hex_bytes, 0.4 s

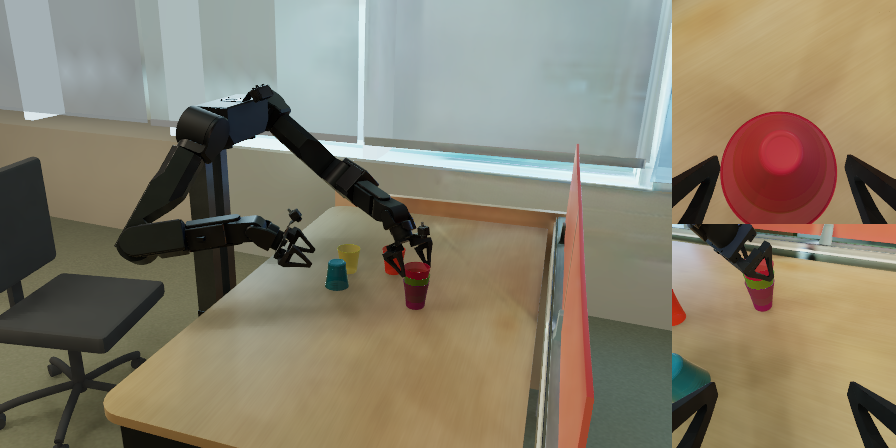R -75 663 1554, 88 47 -5, -5 0 -100, 99. L 231 722 1600, 34 83 -44, -80 0 -60, 98. Camera 843, 0 34 94, 100 0 0

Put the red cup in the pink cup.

80080080080080080000E81F76E4A47F082B80803E
